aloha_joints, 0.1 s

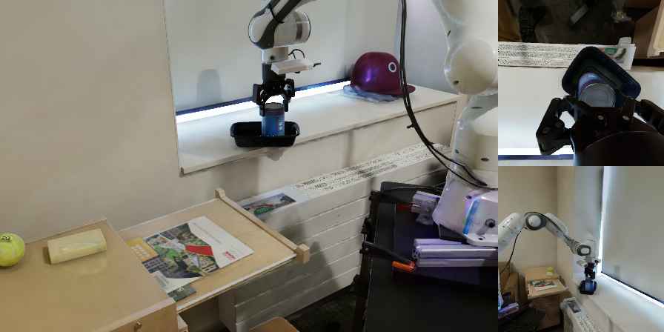R joints -36 40 -3 -91 3 129 -4, 538 -435 89, -2 2 -100, 63 78 0, 89. Camera 178 916 514, 29 -87 -40, -95 -31 -1
[-0.631, 0.702, -0.061, -1.582, 0.057, 2.256, -0.070, 1.00]

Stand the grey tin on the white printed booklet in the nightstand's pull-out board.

[-0.625, 0.707, -0.064, -1.588, 0.055, 2.290, -0.056, 1.00]
